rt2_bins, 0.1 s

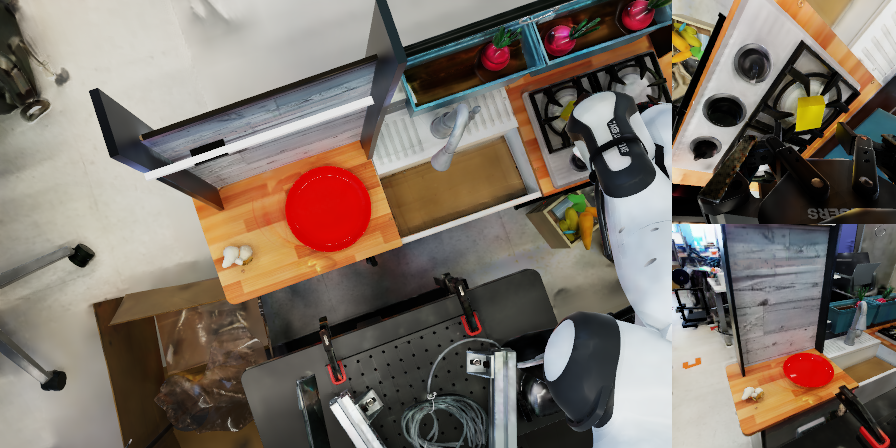R 593 -497 193, 35 -8 -93, 75 61 24, 69. Camera 494 77 1248, 4 -2 -100, -30 -95 0

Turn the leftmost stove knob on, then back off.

0 118 128 128 128 142 147 56
